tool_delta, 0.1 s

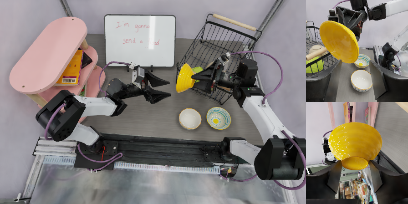R 178 614 423, -89 18 42, 21 98 1, 58. L 58 619 387, 96 -28 7, 5 -10 -99, 53. Camera 887, 0 89 46, 100 0 0

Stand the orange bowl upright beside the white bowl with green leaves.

R501497500500501499459 L498501501499500500501
